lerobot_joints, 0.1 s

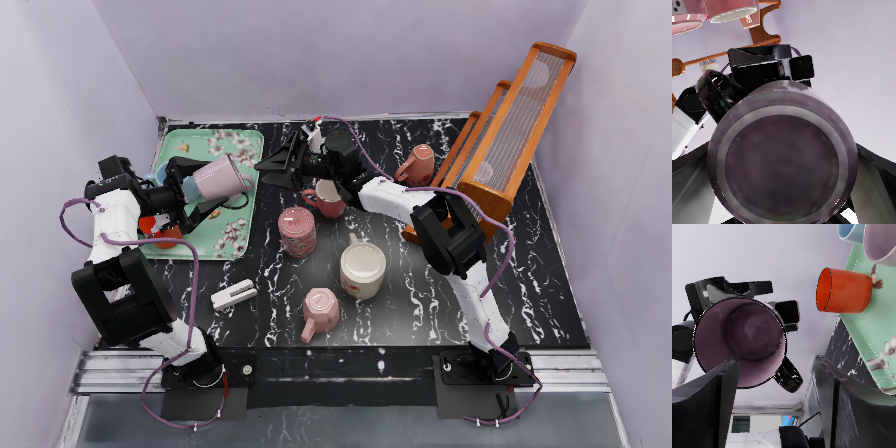R joints 40 130 96 31 -36 80, 398 186 208, 25 97 -6, 15 -10 -98, 58. L joints 25 88 69 -53 59 -95, 347 292 228, 52 -70 -49, 86 45 25, 85. Camera -179 20 953, 50 1 -86, 0 -100 -1
{"right_j1.pos": 40.0, "right_j2.pos": 130.0, "right_j3.pos": 95.8, "right_j4.pos": 31.0, "right_j5.pos": -35.6, "right_j6.pos": 79.8, "right_grip.pos": 65, "left_j1.pos": 25.5, "left_j2.pos": 88.3, "left_j3.pos": 69.2, "left_j4.pos": -52.5, "left_j5.pos": 58.8, "left_j6.pos": -94.6, "left_grip.pos": 96}

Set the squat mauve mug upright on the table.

{"right_j1.pos": 39.8, "right_j2.pos": 129.6, "right_j3.pos": 95.6, "right_j4.pos": 30.9, "right_j5.pos": -35.6, "right_j6.pos": 79.6, "right_grip.pos": 65, "left_j1.pos": 25.6, "left_j2.pos": 88.4, "left_j3.pos": 70.0, "left_j4.pos": -53.4, "left_j5.pos": 58.4, "left_j6.pos": -94.0, "left_grip.pos": 50}
